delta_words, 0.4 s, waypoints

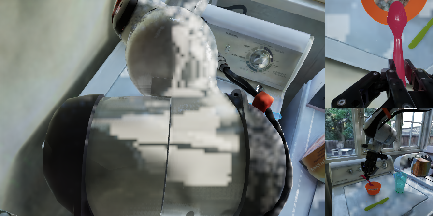R -48 681 554, -39 92 4, 1 5 -100, 21. Camera 839, 3 84 54, 100 -3 0

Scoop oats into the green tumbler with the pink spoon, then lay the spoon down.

R right 2 down 28 away 1 cw 1 close 20
